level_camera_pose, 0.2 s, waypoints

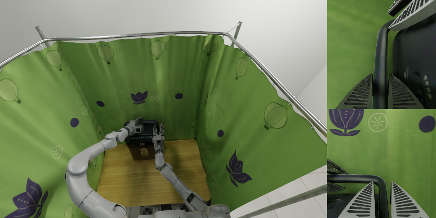R -55 988 754, -7 -5 100, 100 1 7, 39. L -192 988 807, 38 47 80, 4 85 -52, 37. Camera 1428, -1 72 69, 100 1 0
R486747438493495600600501507039 L452747452538547580504585448037

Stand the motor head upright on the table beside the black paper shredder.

R488745431493495600600501507040 L452747452538547580504585448033
